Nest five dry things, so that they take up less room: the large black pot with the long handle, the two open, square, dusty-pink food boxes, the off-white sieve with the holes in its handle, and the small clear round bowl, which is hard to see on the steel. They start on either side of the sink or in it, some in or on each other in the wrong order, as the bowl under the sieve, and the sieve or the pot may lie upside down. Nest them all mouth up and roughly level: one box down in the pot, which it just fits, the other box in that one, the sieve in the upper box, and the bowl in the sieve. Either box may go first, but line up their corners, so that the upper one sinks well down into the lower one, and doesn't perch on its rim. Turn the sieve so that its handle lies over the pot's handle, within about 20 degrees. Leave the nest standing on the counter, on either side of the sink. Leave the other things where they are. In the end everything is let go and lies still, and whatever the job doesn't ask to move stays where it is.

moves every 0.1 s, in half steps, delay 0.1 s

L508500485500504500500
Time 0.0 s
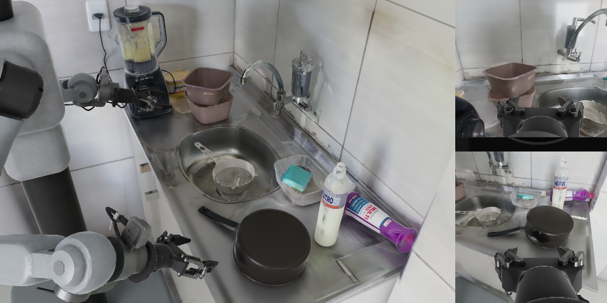C537 R485680394556560557571501430090e360660379 L450677561594526522523501403090e296658518

L516500468500508500500
L527500449500512500500
L532502440500514500500e511508542
L535502436500516500500e514508548
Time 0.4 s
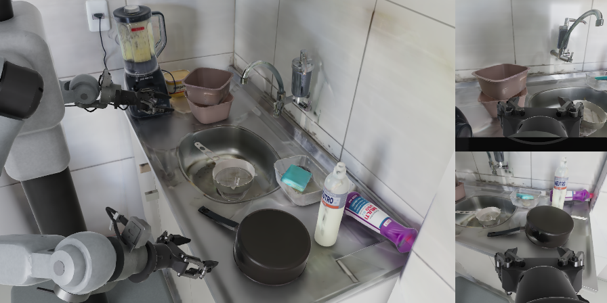C537 R485680394556560557571501430090e360660379 L454676554595526517517501401090e298659520

L535502436500516500500
L535502436500514500500
L533502434500514500500
L533502434500516500500
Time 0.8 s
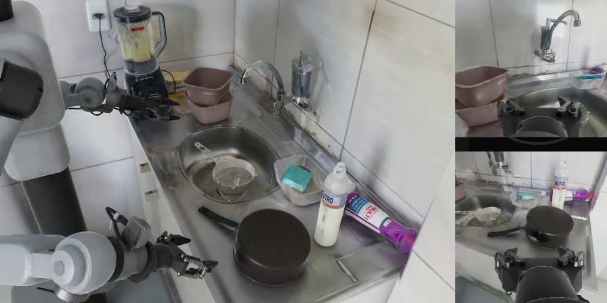C537 R485680394556560557571501430090e360660379 L461677543596526508508501400090e301662526

L535502434500516500500e532516529
L535502436500514500500e534518529
L533502436500514500500
L533502438502514500500
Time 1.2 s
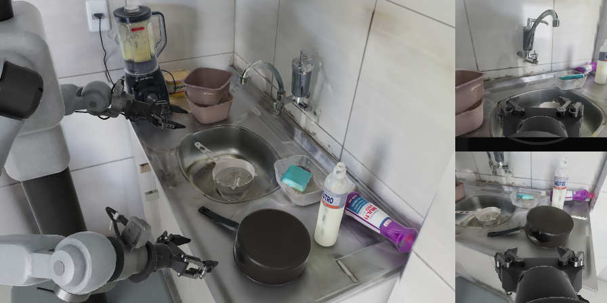C537 R485680394556560557571501430090e360660379 L468677528597526496496501400090e309666531

L535502436502516500500
L535502434500516500500
L533502436500514500500
L531504436500514500500
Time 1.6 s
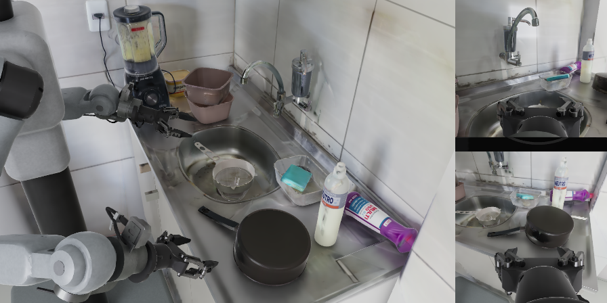C537 R485680394556560557571501430090e360660379 L475677515596526487486502401090e317670533

L531506434500516500500e546514520
L531508436500516500500e547512524
L529510437500514500500
L527512435500514500494
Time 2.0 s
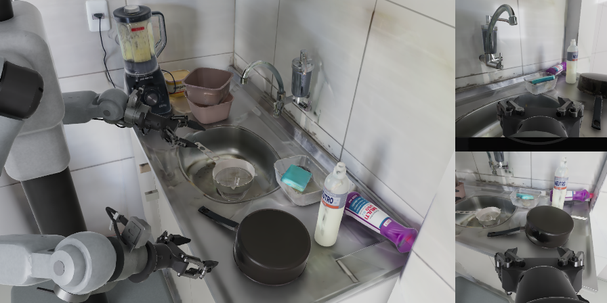C537 R485680394556560557571501430090e360660379 L482678502594526477475502403090e326673535

L527510431500516500494
L527512435500516500493e550508517
L527512435502514500495e550506519
L525516437502514500494
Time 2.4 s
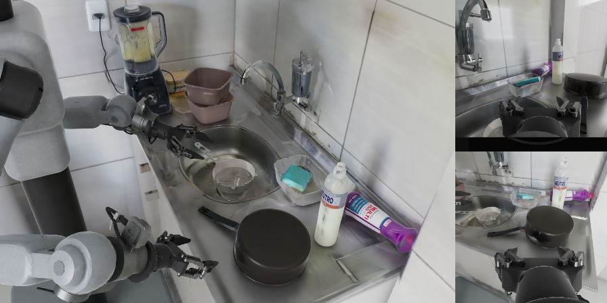C537 R485680394556560557571501430090e360660379 L487680488591525466465502406082e335675536

L525514435500514500495
L523516434500516500493
L523516432500516500495e553502511
L523520434502514500492e554500515
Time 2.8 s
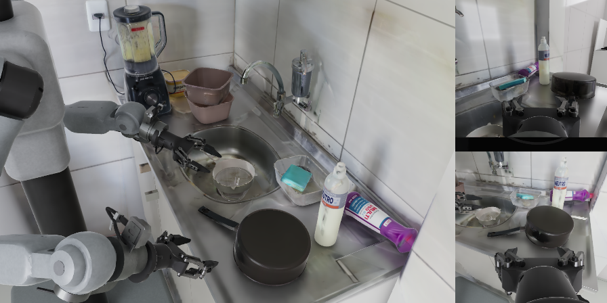C537 R485680394556560557571501430090e360660379 L492682475587525457455502411075e345676536

L521520434502514500494
L519520432500514500491
L519520432500516500494
L519522434502516500491e557494508
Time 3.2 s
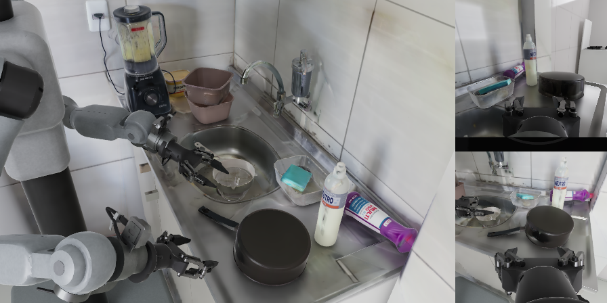C537 R485680394556560557571501430090e360660379 L497686462582525448446503416066e355676537

L521522436502514500494e561492510
L520522440502512500491
L515518450500510500494
L512514459500510500500
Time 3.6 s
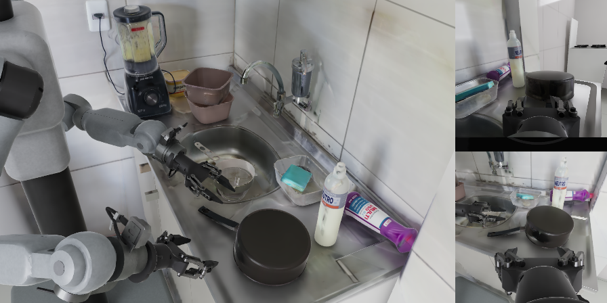C537 R485680394556560557571501430090e360660379 L501690449577526441438503421056e366675537

L507510477500506500500e532490518
L507508481500504500494e533488523
L505510480502506500494
L505510480
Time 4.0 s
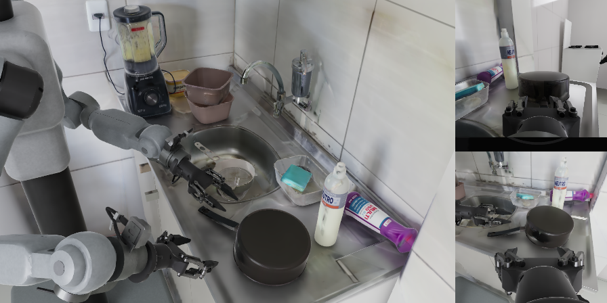C537 R485680394556560557571501430090e360660379 L502691444574525438435503424051e372673538

L505504480500504500500
L502504482e524490513
L504504484500504498500e528488518
L504506486
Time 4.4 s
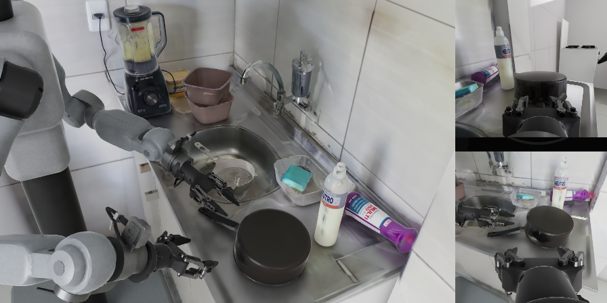C537 R485680394556560557571501430090e360660379 L503692440572525436433503426048e376672538

L503510490502504500500
L501504490
L501500496e511494508
Le507496507
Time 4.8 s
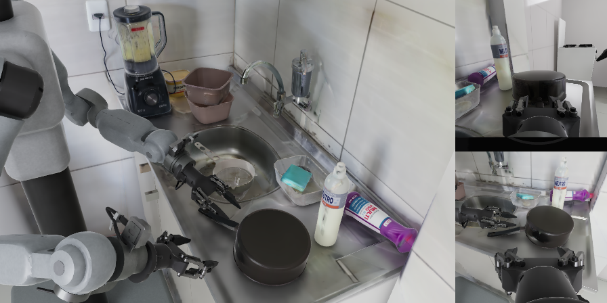C537 R485680394556560557571501430090e360660379 L504693438571525434432504427048e379671539

hold
hold
hold
L504514497
L509530491
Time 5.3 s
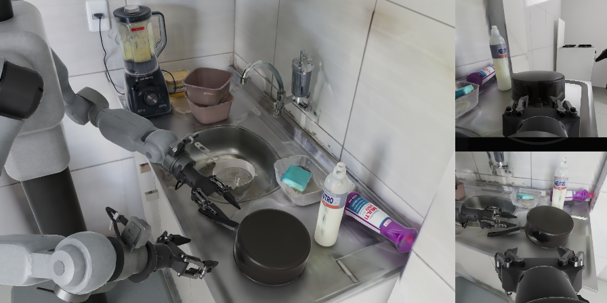C537 R485680394556560557571501430090e360660379 L504693438571525434431504427048e379671540

L508538489
L505532491
L505528495e517492506
L503518494e518490513
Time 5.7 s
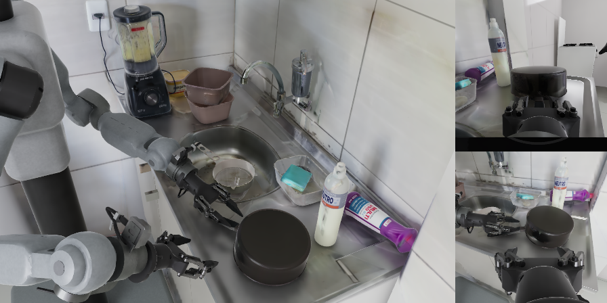C537 R485680394556560557571501430090e360660379 L506699437571525434432504427048e381671538

L502516498
L502516500
L502518498
L501514494e513492506
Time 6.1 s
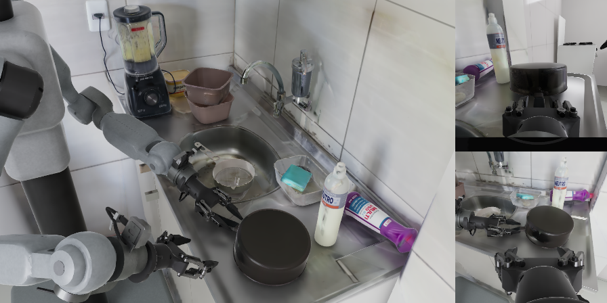C537 R485680394556560557571501430090e360660379 L506703437571525435432504427048e383670539

L501514494e517490508
L502512498
L502510502500498500460
L500502500500498500460
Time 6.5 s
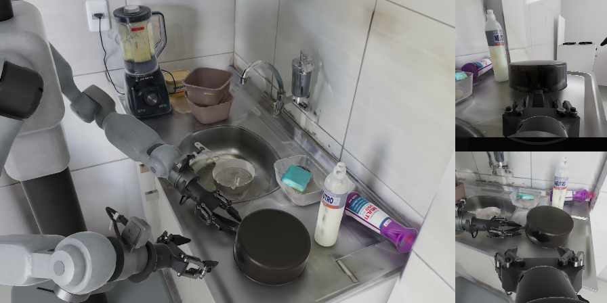C537 R485680394556560557571501430090e360660379 L507705436571525434432504427042e385669539

L498500498500500502464
L498500498500500502476
L498500498500500500476
L500500498500500500476
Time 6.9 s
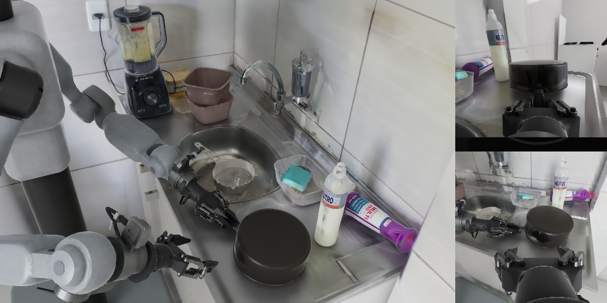C537 R485680394556560557571501430090e360660379 L507705436572525435432504427025e385669540

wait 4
L496488501
L493476505
L490458511
L492444513
L494434513e501488534
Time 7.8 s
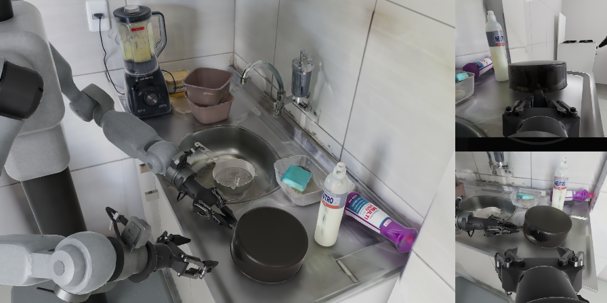C537 R485680394556560557571501430090e360660379 L504702437571527435432504427025e384668542

L494430513e503486535
L497452508
L500472498
L504484499
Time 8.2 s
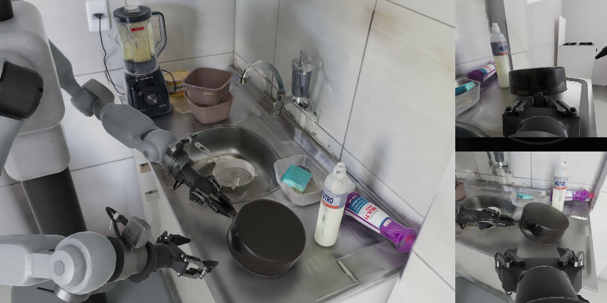C537 R485680394556560557571501430090e360660379 L503694439571527435432504427024e383667547

L504486501
L504486501
L504486501
L504486501
L504492501
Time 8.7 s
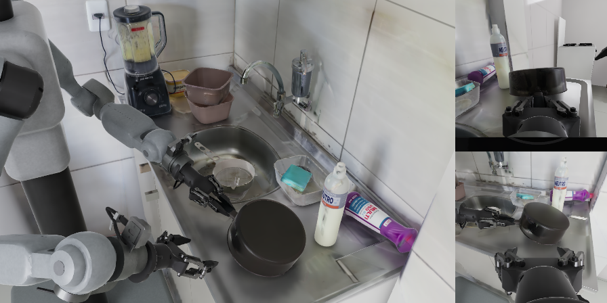C537 R485680394556560557571501430090e360660379 L503693439571526435432504427024e384667547

L502496502
hold
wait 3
L500502498503504492490
L498504498508508485490
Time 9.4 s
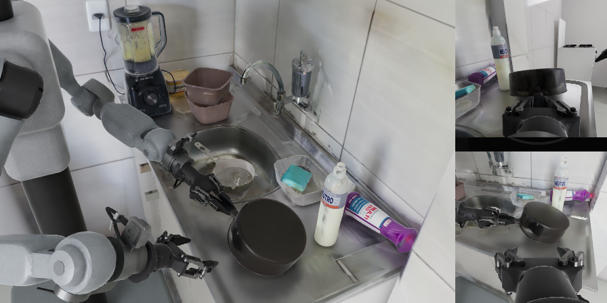C537 R485680394556560557571501430090e360660379 L503692439571525435432505427024e384667547

L495508495513514478490
L493508493516516470490
L495506495516516468490
L495506495518514470490
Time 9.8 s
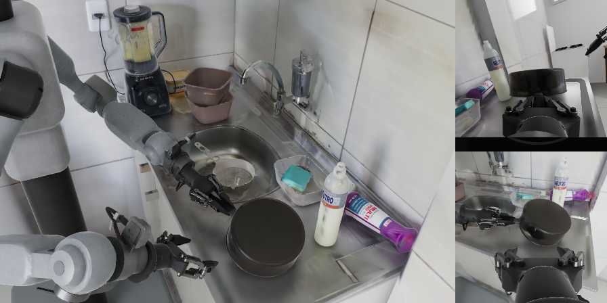C537 R485680394556560557571501430090e360660379 L503692438569517430428524435024e386665550

L497500496518514470490
L497494496516514470490
L498490498516510468490
L498490498518510468490
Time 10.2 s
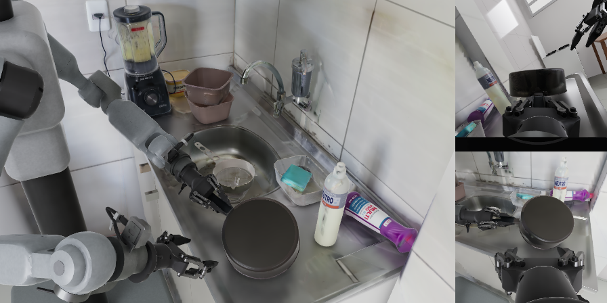C537 R485680394556560557571501430090e360660379 L502690437565511425431548447024e389662553

L495490495518510468490
L496488497516508468490
L497490496516508468490
L499490496518508468490
